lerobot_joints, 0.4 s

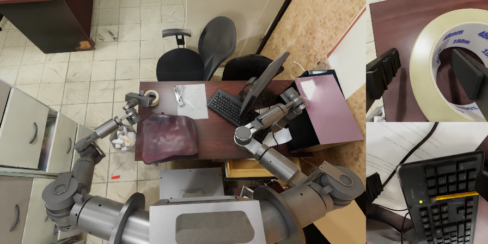R joints 155 -108 -16 -102 108 -95 -104, 410 -543 110, 0 0 -100, -67 74 0, 96. L joints 41 59 -23 -71 -24 53 -46, 712 303 34, 62 -21 -76, -33 -94 0, 55. Camera 77 53 1259, 32 -1 -95, -5 -100 -1
{"right_j1.pos": 155.4, "right_j2.pos": -108.3, "right_j3.pos": -16.2, "right_j4.pos": -102.1, "right_j5.pos": 108.3, "right_j6.pos": -95.5, "right_j7.pos": -103.6, "right_grip.pos": 100, "left_j1.pos": 41.4, "left_j2.pos": 59.3, "left_j3.pos": -23.2, "left_j4.pos": -70.9, "left_j5.pos": -24.4, "left_j6.pos": 52.6, "left_j7.pos": -46.0, "left_grip.pos": 57}

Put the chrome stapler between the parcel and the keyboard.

{"right_j1.pos": 155.4, "right_j2.pos": -108.3, "right_j3.pos": -16.2, "right_j4.pos": -102.1, "right_j5.pos": 108.3, "right_j6.pos": -95.5, "right_j7.pos": -103.6, "right_grip.pos": 100, "left_j1.pos": 40.9, "left_j2.pos": 58.8, "left_j3.pos": -23.6, "left_j4.pos": -72.7, "left_j5.pos": -24.8, "left_j6.pos": 54.4, "left_j7.pos": -46.0, "left_grip.pos": 68}
